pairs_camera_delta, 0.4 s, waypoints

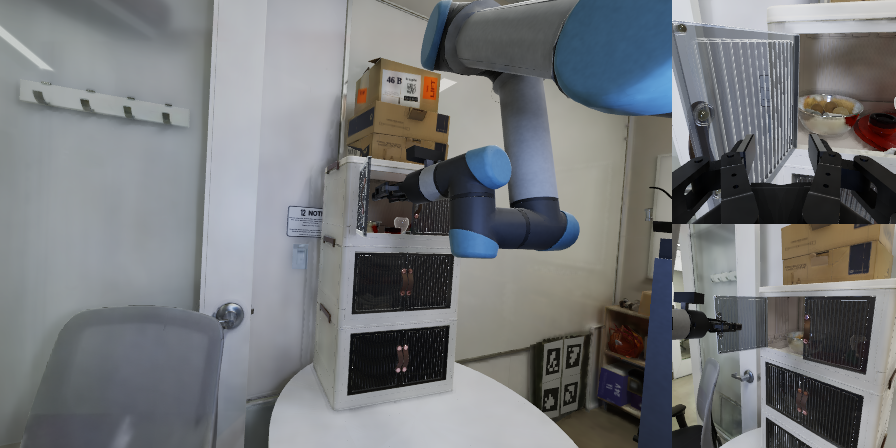R 130 -71 712, -47 10 88, 88 5 47, 48. Camera 628, 6 -100 -3

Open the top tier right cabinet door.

position x=+41 y=+16 z=+132 rotation rx=-1.7 ry=+21.7 rz=+0.1 grip=+1
